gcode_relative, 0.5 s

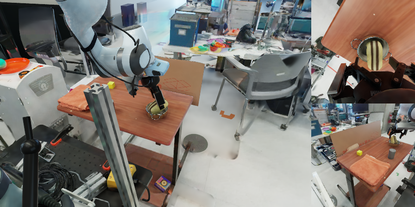R 598 -162 60, 19 -17 -97, 67 74 0, 87. Camera -15 -494 571, 70 40 -59, 48 -88 -2

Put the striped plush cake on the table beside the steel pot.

G91 G1 X1.9 Y-2.3 Z-8.9
